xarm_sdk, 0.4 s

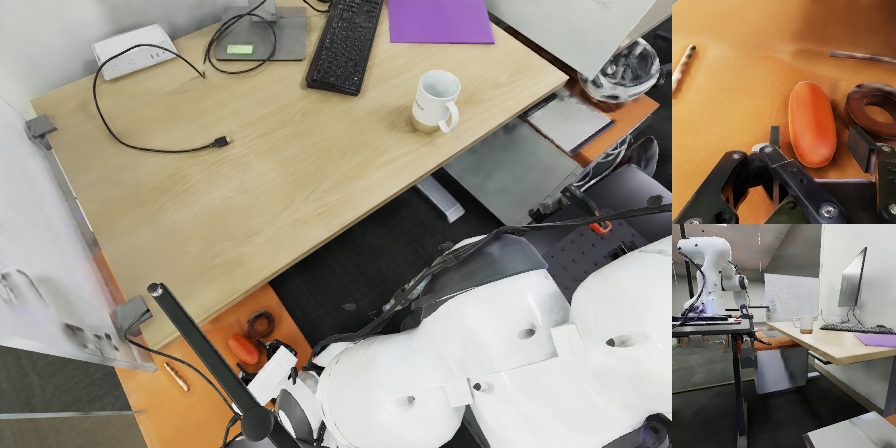R 356 539 -208, 81 24 -53, 28 -96 1, 61. Camera 163 445 676, 37 -26 -89, -56 -83 1
arm.set_servo_cartesian([355.9, 539.2, -208.5, 179.4, -57.7, 17.1])
arm.set_gripper_position(597)

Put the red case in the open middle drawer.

arm.set_servo_cartesian([355.6, 541.0, -207.7, 179.6, -57.8, 16.9])
arm.set_gripper_position(5)
